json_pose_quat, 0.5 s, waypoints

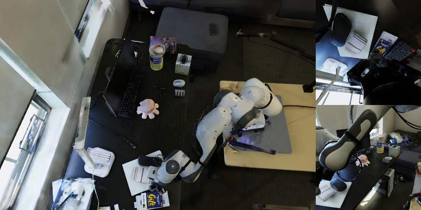R 605 508 149, 26 18 -95, -55 83 0, 34. Camera 558 627 1514, 4 -44 -90, -100 -6 -1
{"arm": {"position": [0.605, 0.508, 0.149], "rotation": [0.154, -0.285, 0.945, 0.047], "gripper": 0.034}}

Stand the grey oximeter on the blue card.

{"arm": {"position": [0.617, 0.585, 0.073], "rotation": [0.161, -0.331, 0.928, 0.051], "gripper": 0.015}}
